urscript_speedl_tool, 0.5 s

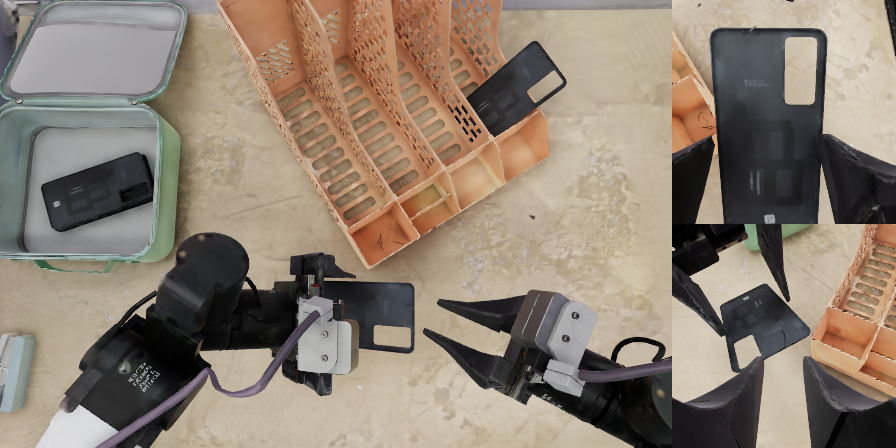R 95 479 -36, -86 25 44, 48 14 87, 29. L 2 535 -35, 90 44 -1, -1 0 -100, 76. Camera 713, -2 99 13, 100 2 0

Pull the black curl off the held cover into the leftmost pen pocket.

speedl(in_tool([0.007, 0.023, 0.059, 0.12, -0.11, -0.32]), a=5) # right
rq_move(175) # right
speedl(in_tool([0.000, 0.000, 0.000, 0.00, 0.00, 0.00]), a=5) # left
rq_move(81) # left
